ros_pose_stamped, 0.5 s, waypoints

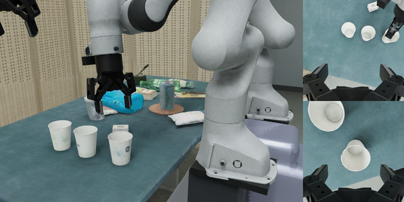R 283 377 161, -15 7 -99, -37 -93 -1, 85. L 408 569 381, 8 -33 -94, -97 -24 0, 85. Camera -196 990 428, 48 -83 -30, -86 -50 0
right_pose: {position: {x: 0.2828, y: 0.3769, z: 0.1611}, orientation: {x: -0.979, y: 0.188, z: 0.079, w: 0.021}}
right_gripper: {position: 0.0847}
left_pose: {position: {x: 0.4076, y: 0.5688, z: 0.3810}, orientation: {x: 0.777, y: -0.605, z: 0.137, w: 0.108}}
left_gripper: {position: 0.0847}

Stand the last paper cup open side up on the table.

right_pose: {position: {x: 0.2690, y: 0.2902, z: 0.2292}, orientation: {x: -0.979, y: 0.183, z: 0.087, w: 0.013}}
right_gripper: {position: 0.0845}
left_pose: {position: {x: 0.4075, y: 0.5688, z: 0.3811}, orientation: {x: 0.777, y: -0.605, z: 0.137, w: 0.108}}
left_gripper: {position: 0.0849}
